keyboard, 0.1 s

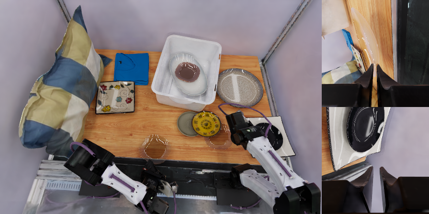R 451 831 285, 71 61 35, 54 -79 29, 15. L -39 892 191, 32 54 78, -18 84 -51, 3. Camera 959, 0 88 47, 100 -1 0

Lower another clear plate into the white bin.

L> x3
